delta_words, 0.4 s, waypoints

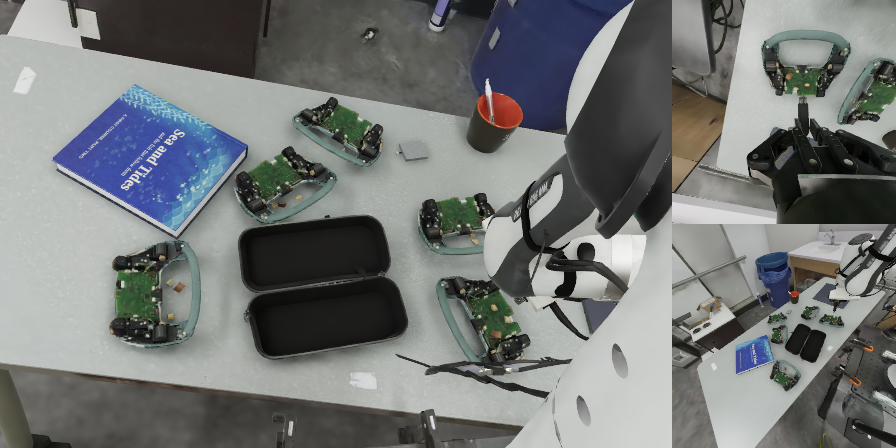R 458 761 449, 24 97 9, -40 2 92, 18. Camera 888, 15 82 55, 98 -18 0

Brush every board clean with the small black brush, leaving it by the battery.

R left 2 near 7 tipaway 1 cw 3 close 18
